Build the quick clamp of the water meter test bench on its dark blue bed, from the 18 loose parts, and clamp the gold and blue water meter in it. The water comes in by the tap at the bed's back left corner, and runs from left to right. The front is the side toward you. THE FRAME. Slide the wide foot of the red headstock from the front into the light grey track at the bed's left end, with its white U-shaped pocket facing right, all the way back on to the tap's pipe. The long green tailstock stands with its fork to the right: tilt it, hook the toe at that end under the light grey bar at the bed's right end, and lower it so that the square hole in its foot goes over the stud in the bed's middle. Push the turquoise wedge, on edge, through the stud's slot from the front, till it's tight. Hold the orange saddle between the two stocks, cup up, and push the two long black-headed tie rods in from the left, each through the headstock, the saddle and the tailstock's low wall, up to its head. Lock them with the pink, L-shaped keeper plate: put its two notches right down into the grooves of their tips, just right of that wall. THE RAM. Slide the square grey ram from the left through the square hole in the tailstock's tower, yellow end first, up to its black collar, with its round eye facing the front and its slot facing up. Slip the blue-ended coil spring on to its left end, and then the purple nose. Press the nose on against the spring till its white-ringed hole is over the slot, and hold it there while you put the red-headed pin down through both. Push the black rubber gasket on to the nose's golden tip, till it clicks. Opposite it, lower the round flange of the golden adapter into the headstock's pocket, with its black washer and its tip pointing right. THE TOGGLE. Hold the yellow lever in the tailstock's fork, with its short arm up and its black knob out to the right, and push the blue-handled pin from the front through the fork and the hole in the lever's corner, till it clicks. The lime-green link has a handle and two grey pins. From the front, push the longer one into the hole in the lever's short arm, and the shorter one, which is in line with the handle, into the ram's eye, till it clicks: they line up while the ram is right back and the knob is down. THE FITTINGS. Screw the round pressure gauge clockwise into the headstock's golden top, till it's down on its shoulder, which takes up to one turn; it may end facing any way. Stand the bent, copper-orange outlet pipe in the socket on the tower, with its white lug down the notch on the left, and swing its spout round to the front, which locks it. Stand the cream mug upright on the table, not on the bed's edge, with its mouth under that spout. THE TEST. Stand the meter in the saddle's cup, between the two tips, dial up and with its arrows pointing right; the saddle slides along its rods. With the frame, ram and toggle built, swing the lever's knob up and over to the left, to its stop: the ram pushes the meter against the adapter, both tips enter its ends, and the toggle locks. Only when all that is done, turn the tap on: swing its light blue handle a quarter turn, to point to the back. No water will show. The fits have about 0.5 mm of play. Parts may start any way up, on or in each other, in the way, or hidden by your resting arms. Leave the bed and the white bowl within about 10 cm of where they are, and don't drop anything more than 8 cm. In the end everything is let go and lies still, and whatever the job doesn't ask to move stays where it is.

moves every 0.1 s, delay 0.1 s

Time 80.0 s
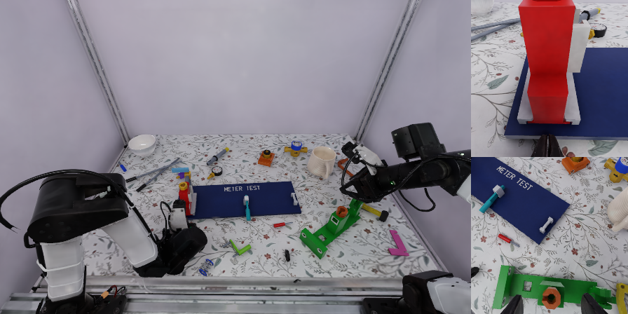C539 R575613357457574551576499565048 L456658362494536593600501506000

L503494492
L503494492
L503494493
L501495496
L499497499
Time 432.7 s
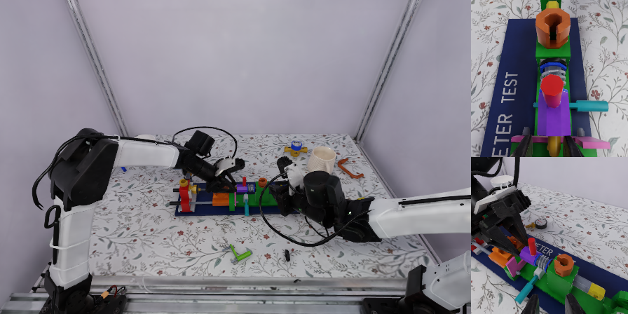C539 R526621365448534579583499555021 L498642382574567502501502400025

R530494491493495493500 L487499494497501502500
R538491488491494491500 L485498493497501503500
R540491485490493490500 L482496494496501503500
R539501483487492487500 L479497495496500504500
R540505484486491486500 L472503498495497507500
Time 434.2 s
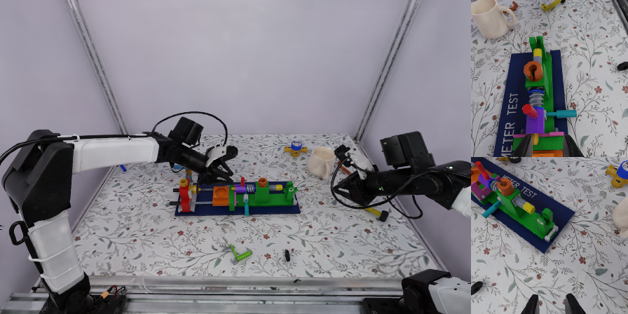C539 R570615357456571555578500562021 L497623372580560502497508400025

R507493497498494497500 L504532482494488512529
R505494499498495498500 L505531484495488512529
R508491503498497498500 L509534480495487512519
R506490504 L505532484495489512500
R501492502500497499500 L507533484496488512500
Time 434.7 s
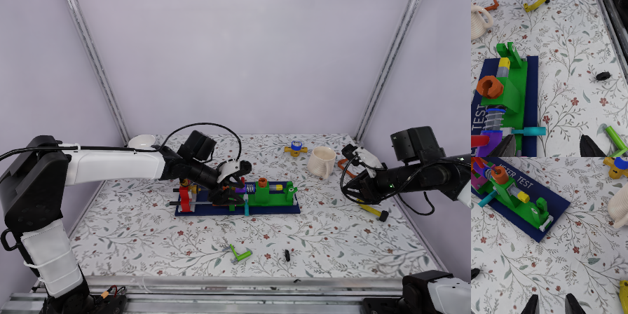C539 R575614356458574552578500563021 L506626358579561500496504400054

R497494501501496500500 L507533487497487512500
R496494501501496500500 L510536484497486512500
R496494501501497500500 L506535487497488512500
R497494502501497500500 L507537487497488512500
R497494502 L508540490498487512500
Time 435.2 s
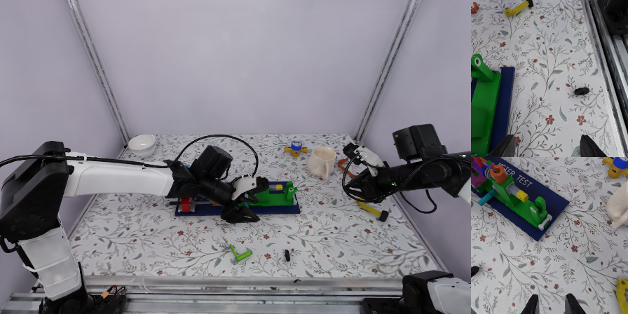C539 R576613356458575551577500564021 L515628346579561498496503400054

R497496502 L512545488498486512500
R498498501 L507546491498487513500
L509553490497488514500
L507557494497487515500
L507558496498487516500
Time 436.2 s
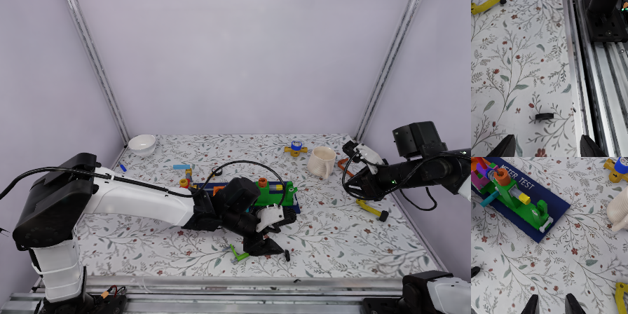C539 R575612357457574551576499565021 L528636329578562497497499400054

L499539510502490512500
L498539511502490512500
L497539514502490512500
L497541514501490512500
L496542515501490513500
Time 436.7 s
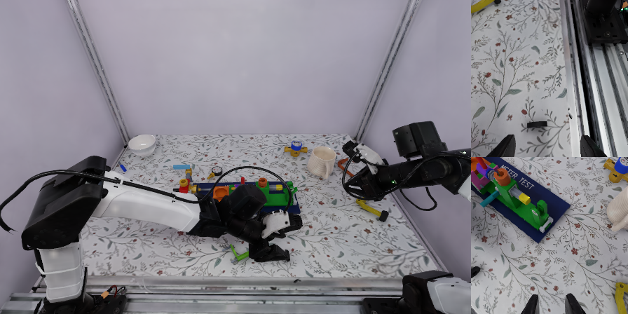C539 R575612357457574551576499565021 L531639326578562497497499400054

L495541515501490513500
L494538515502490513500
L492536516502490512500
L491535515502490512500
L491536516502490512500
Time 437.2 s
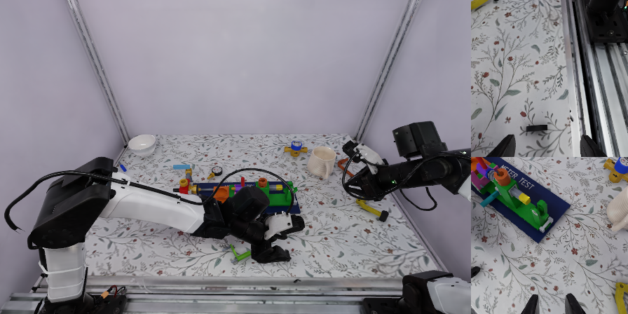C539 R575612357457574551576499565021 L533640326578563497497498400054

L490536516502490512500
L490534515502491512500
L490525512502492510500
L493513509502494506500
L497503506502496503500
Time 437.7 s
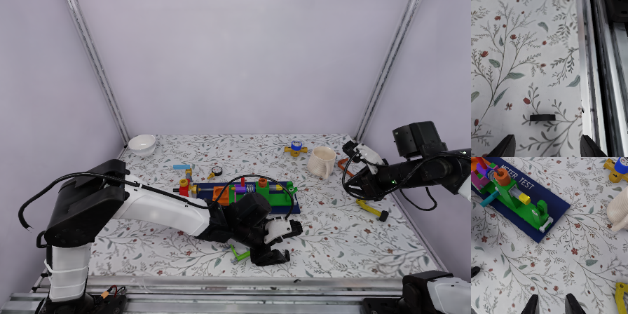C539 R575612357457574551576499565021 L531649329572570502504499400054

L499499504
L500498502
hold
hold
L501499498
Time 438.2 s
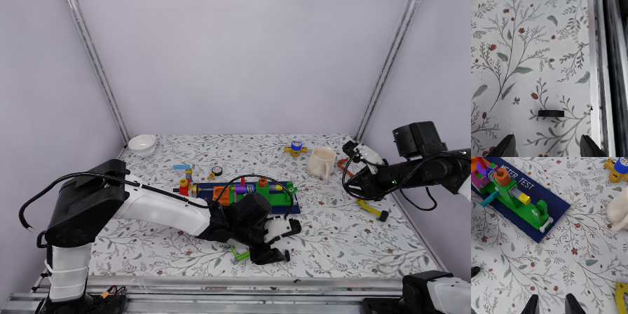C539 R575612357457574551576499565021 L530649330570571505507501400054

L501499498
L501499499
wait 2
L501499499
hold
L505504500
L511509501500500498500
L513515500
L512519499
L509516499
L508507500
L509503502
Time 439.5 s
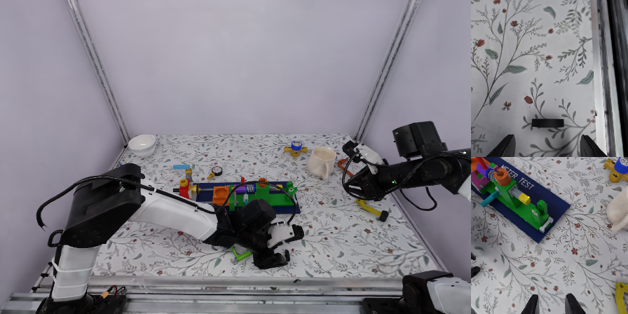C539 R575612357457574551576499565021 L532656330569572504506500400054

L509503503
L508505503
L507508502
L506509501500499500500
L507507501
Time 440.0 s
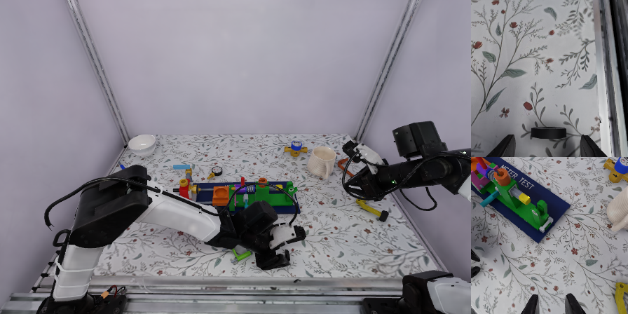C539 R575612357457574551576499565021 L534657330570571505506500400054

L505505501
L503503501
L502502502
L502502502
L502502502
L502502502
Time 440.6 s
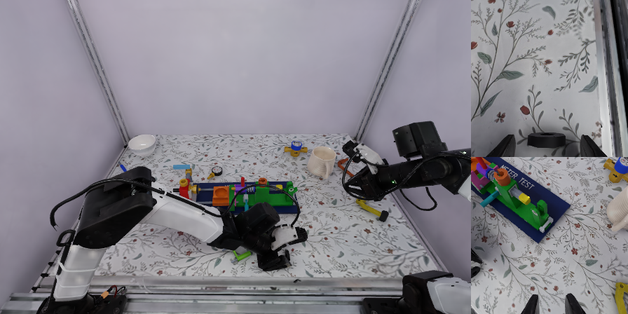C539 R575612357457574551576499565021 L535658330570571504506500400054

L501501502
hold
hold
L500500501500500500460
L500500500500500500460
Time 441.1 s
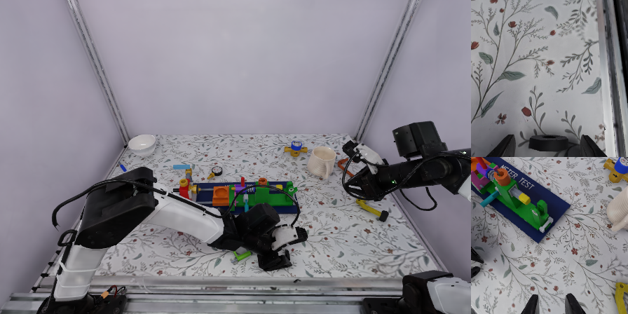C539 R575612357457574551576499565021 L536659330571571505507500400048

L500500500500500500460
L500500500500500500473
L500500500500500500473
L500501500500500500473
L495489504499502502490
L490478508499504504490
L481466522498505506490
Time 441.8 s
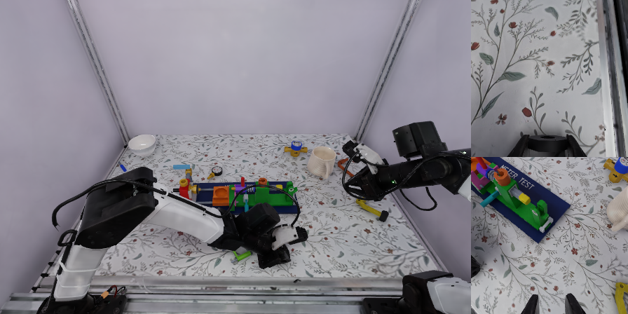C539 R575612357457574551576499565021 L536659330570571505507500400029

L471454536497506506490
L465451545496505505490
L463453543496505504490
L463463531495507504490
L471478512495508505490
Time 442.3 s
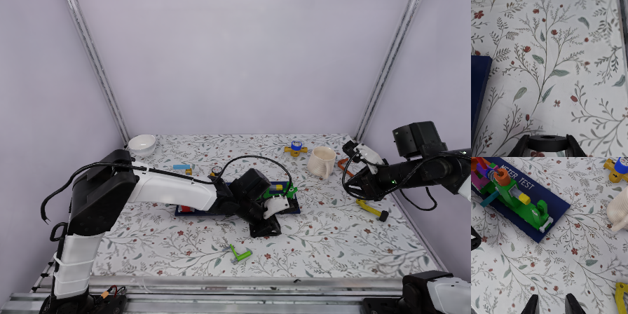C539 R575612357457574551576499565021 L529646346567574503507498400029

L470481510494508504490
L468478514494507503490
L464473522494506501490
L470474519495505500490
L468474518495505499490
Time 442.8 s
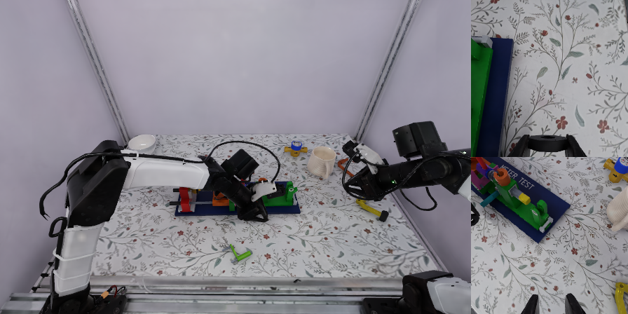C539 R575612357457574551576499565021 L520643355563578496504492400029

L467474514494506498490
L465473516493506498490
L462472520493505497490
L462474520493504496490
L464480514493505496490
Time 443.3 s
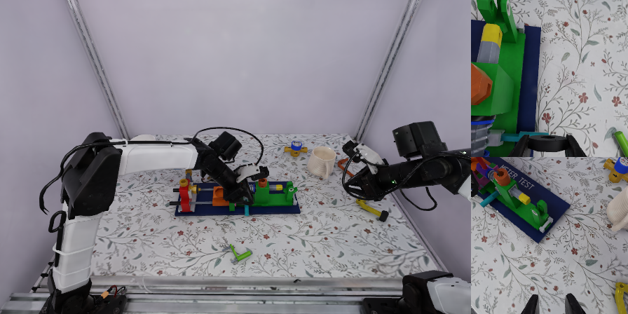C539 R575612357457574551576499565021 L510638367563577493504487401029

L466484510492505496490
L468486509493505495490
L470488510493505494490
L470496512493504493490
L473500512493503493490
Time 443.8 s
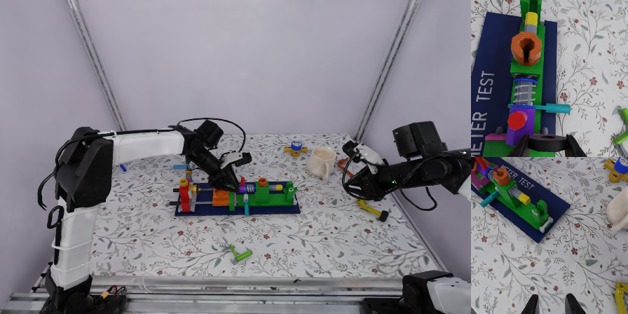C539 R575612357457574551576499565021 L499634376567574490503483401029

L480503507493503495490
L484509502493503496490
L489510498494503497490
L489510498494502496490
L489511499494501497490
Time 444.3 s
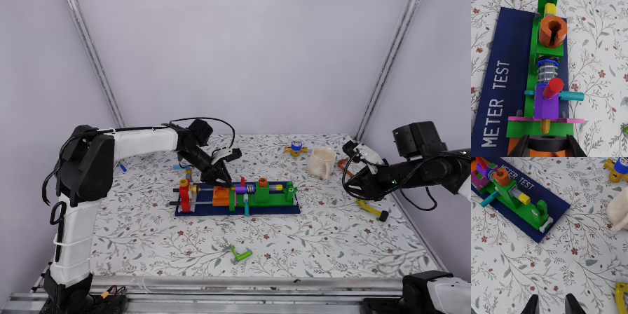C539 R575612357457574551576499565021 L494636381569571488503481402029

L489510498494501497490
L491512495494502498490
L493513492494502498490
L494514490493503499490
L493515490493502499490
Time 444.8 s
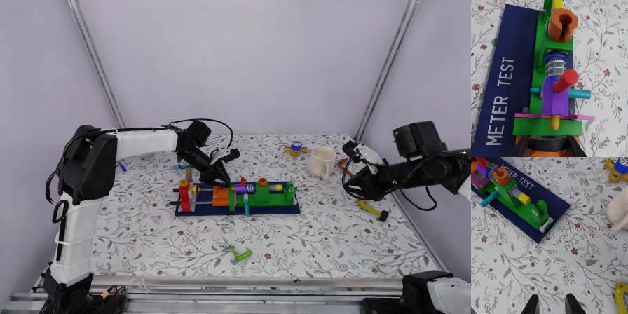C539 R575612357457574551576499565021 L493638383570570489504480402029

L494514490493502499490
L494510490494502498490
L494507491494502498490
L494506491494502498490
L494505491494502498490
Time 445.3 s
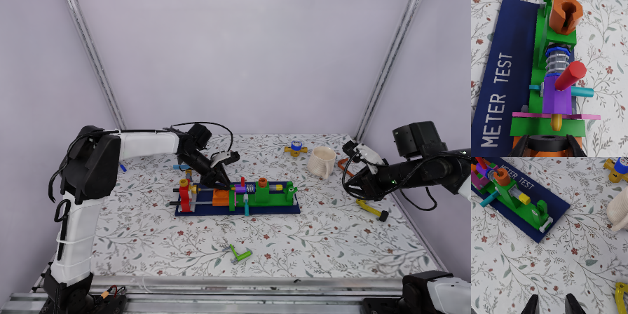C539 R575612357457574551576499565021 L493641383570570488504479402029

L494505491494502498490
L494504491494502498490
L493504492495502499490
L494504494496501500490
L496503495497501500490
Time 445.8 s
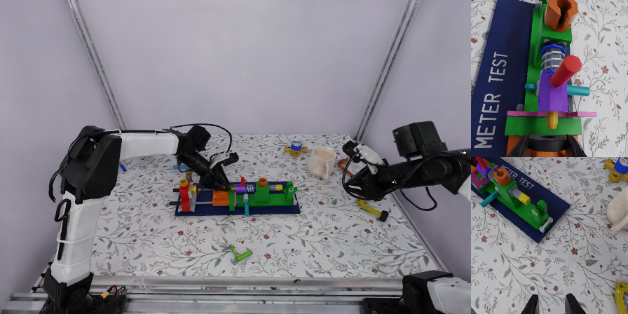C539 R575612357457574551576499565021 L492641382571569485502476403029

L498502495
L499501497
hold
hold
hold
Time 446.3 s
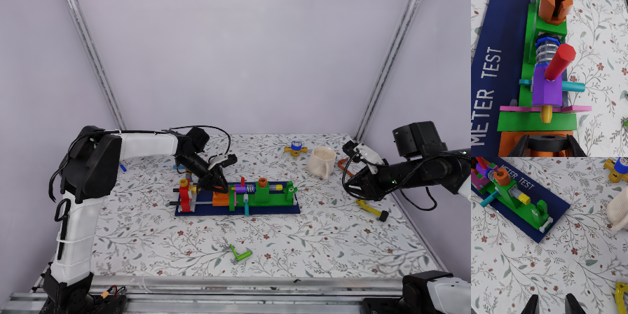C539 R575612357457574551576499565021 L491642380571568482501474404029

hold
L503500501
L505500501
L506500501
L508500502
L508500502
L509500502
L509500502
L508500502
L508500502
L508499502
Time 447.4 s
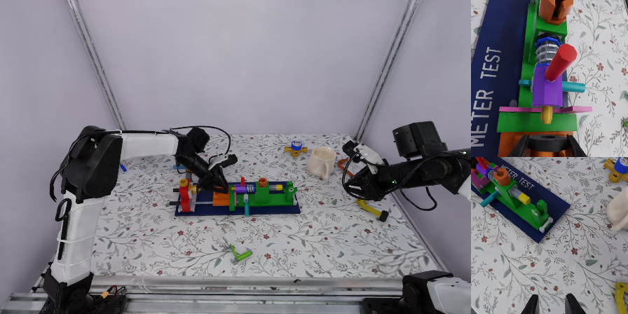C539 R575612357457574551576499565021 L491642380571568482501473404029

L507500502
L505500502
L503500502
L502500502
L500498502
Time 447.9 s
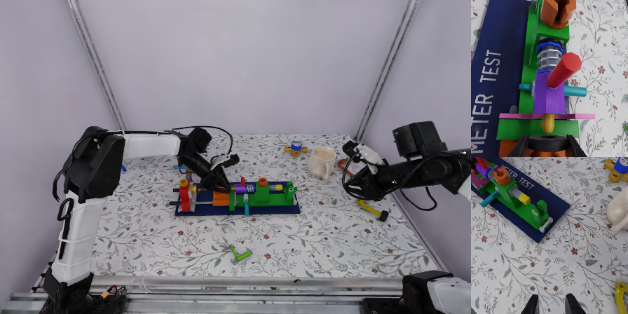C539 R575612357457574551576499565021 L493643380571568482501473404029

L499496503
L499496502
L499496501
L500496500
L500496500
L500496500
L500496500
L500497500
L500498500
L500497500
L501497500
L501496500
L501496500
L500496500
L500497500
L500497499
L500497499
L500497499
L500497500
L500497500
L500497500
L500497499
L500497499
L500498499
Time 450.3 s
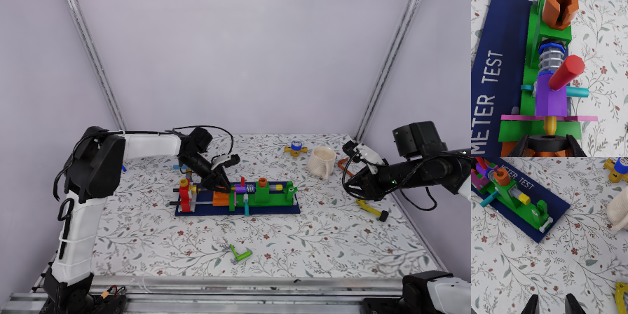C539 R575612357457574551576499565021 L493643381571568483502474403029

hold
L499502499
L499502499
L499502499
L500502499
L500501500
hold
L500501499
L500502499
hold
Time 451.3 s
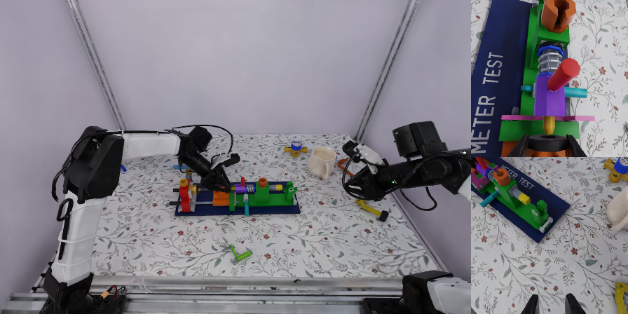C539 R575612357457574551576499565021 L493642381571568483502474403029

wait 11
L501501500
L502501501
L502501500
L503502500
L503502500
L504502500
L504502501
L504502502
L504502502
L504502502
L504502503
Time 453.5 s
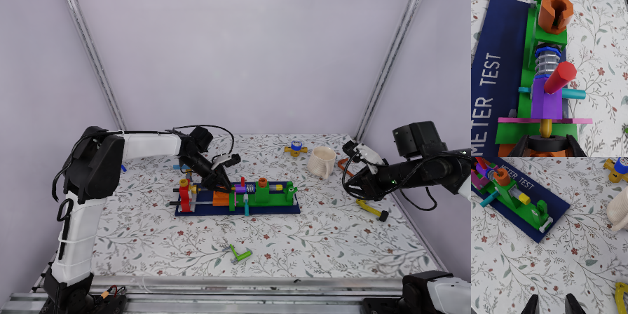C539 R575612357457574551576499565021 L494642380571568483502474404029

L503502503
L503502503
L503502503
L503502503
L503502503
L502502503
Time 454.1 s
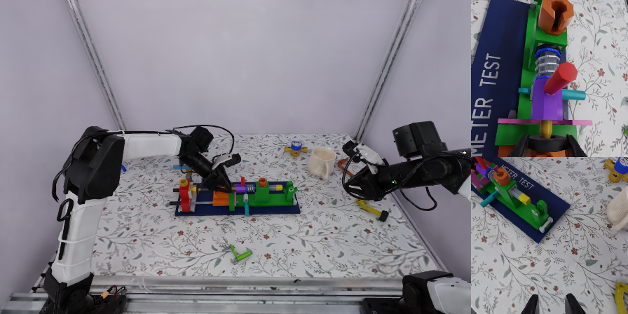C539 R575612357457574551576499565021 L494642380571568483502474404029

L502502502
L501503501
L500502501
hold
hold
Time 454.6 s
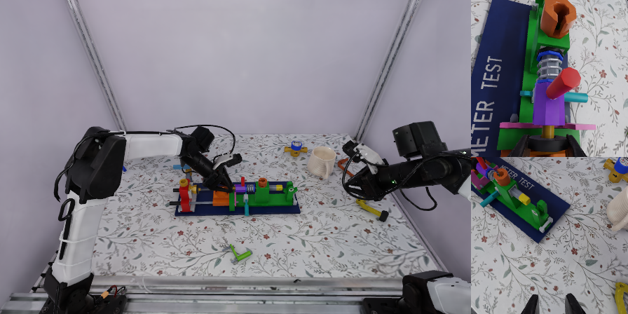C539 R575612357457574551576499565021 L495642381571568483502474403029

hold
L501500500
L504499500
L505498500
L506498499
L509498499
L510498499
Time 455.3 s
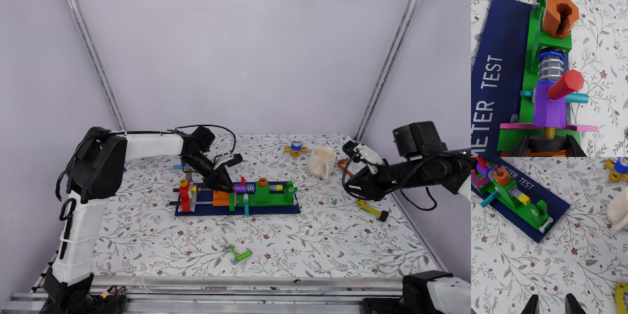C539 R575612357457574551576499565021 L495642381571569483503473404029

L510498500
L506498500
L503499501
L503498500
L503498500
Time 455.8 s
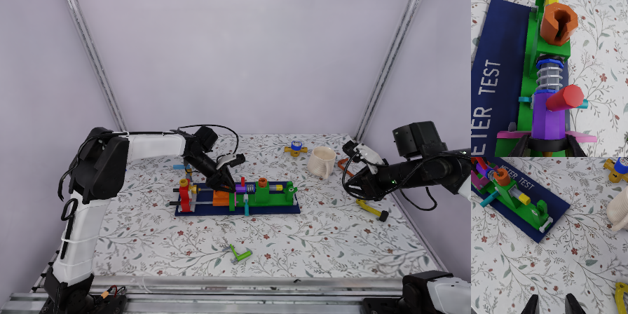C539 R575612357457574551576499565021 L497642381570569483503473404029

L503498501
L503498500
L503498500
L503498501
L503499501
L503498501
L503499500
L502498500
L502498500
L502498500
L502498500
L501499501501500500490
L499500501500499500490
L498500501500499500514
L499500501500499500507
L499500501500500500506
L495502499
L490504498496499503500
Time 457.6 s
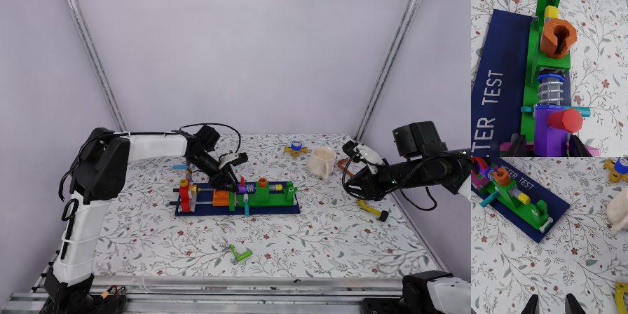C539 R575612357457574551576499565021 L500641381572567485501477403036

L487507497495498504500
L487507497495498504500
L481502497495499504500
L475497497495500504500
L471490499496500504500
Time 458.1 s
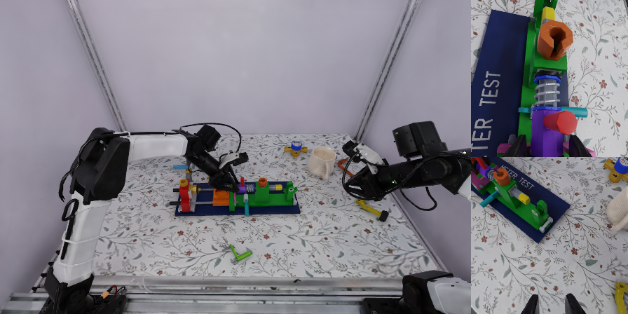C539 R575612357457574551576499565021 L499641381572568483501475403035

L469483500498500503500
L472476504500499502500
L475471506501498502500
L479461506504496504465
L482455505506494506465
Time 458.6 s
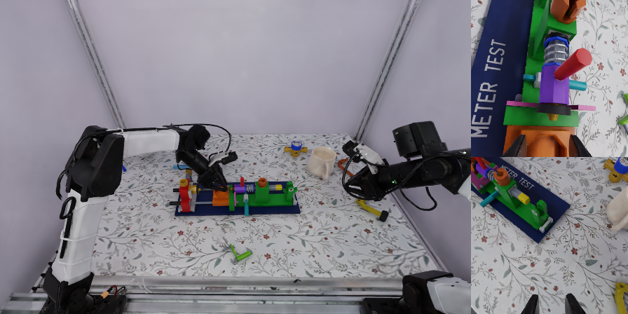C539 R575612357457574551576499565021 L489641382568570480506468406028

L485459502508491512481
L487466501508487517500
L490479498507484521500
L492490496506482523500
L496498494506482524500
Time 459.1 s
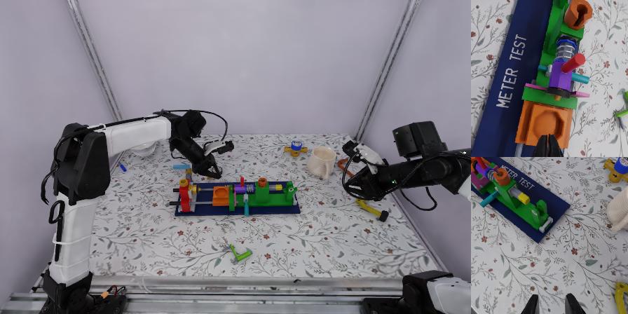C539 R575612357457574551576499565021 L485632384559581492521475405000

L495500497507481524500
L495502502509480523500
L495504505510480521500
L497508505509483517500
L497510506507487513500
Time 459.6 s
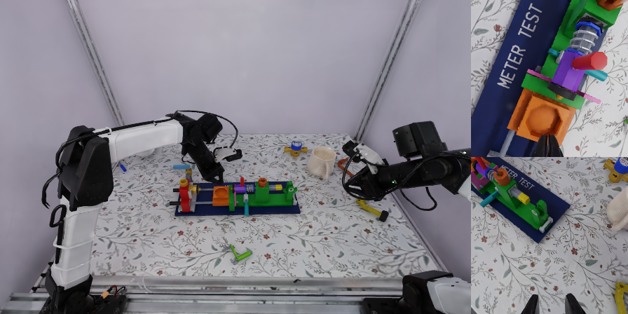C539 R575612357457574551576499565021 L486636381536593505542488410000

L498511506506491510500
L498510506504494507500
L498510505503495506500
L499510503503497505500
L499510502503498504500
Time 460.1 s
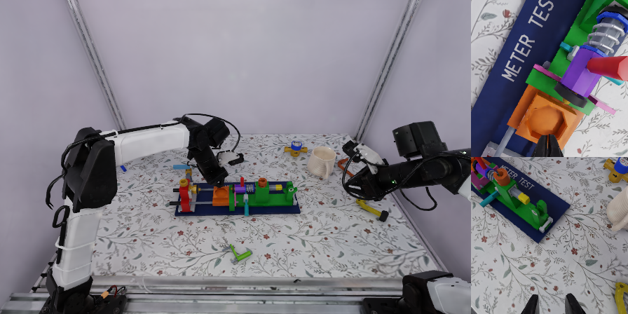C539 R575612357457574551576499565021 L486639381527596510550495413000

L499511501502498504500
L499513500502498504500
L499513499501499504500
L499511499502499504500
L499509500502499504500
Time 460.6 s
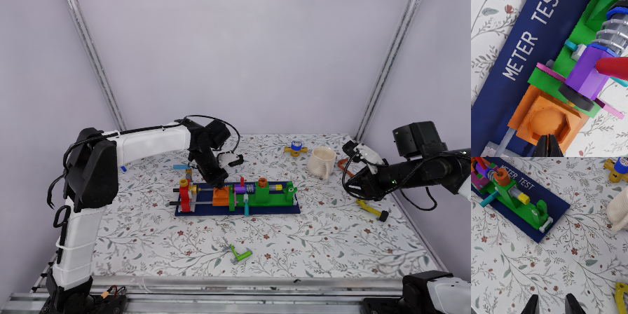C539 R575612357457574551576499565021 L486640381525596510551496414000

L499507500502499503500
L499507500502499503500
L499507500502499503500
L499506500502500503500
L500503501
